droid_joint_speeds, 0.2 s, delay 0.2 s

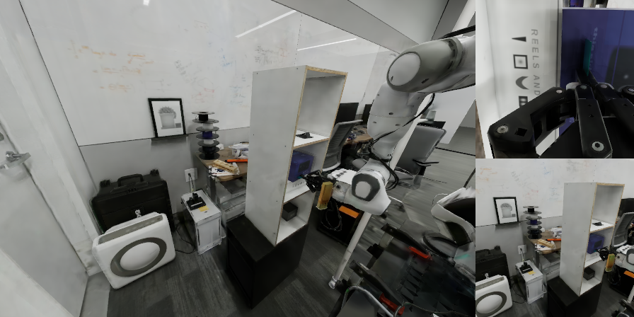R joints -23 57 -7 -121 146 91 -86, 610 -173 -205, 99 14 -6, 6 1 100, 3. Camera 169 519 216, 78 -48 -40, -52 -85 2

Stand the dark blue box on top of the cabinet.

[0.00, -0.02, 0.00, -0.02, -0.01, 0.00, 0.00, 1.00]
